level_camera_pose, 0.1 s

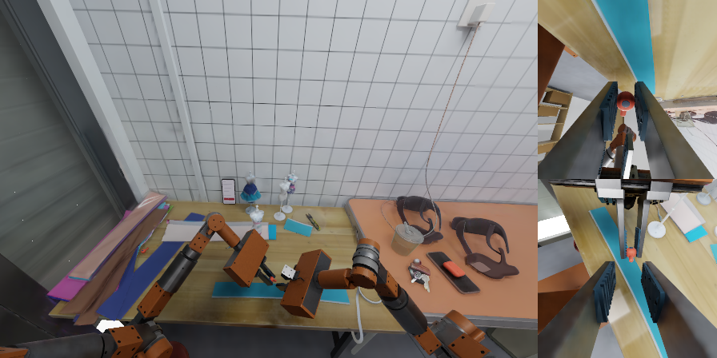R 55 593 300, -48 79 37, 48 -11 87, 26. L 12 641 335, 63 73 -26, 39 -1 92, 16. Base. Camera 739, 1 56 83, 100 -2 0
R514648325452579537548489587026 L503660334563573474539499592016 B500500500

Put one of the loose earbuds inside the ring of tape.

R513649326452579537548489587026 L503660334563573474539499592000
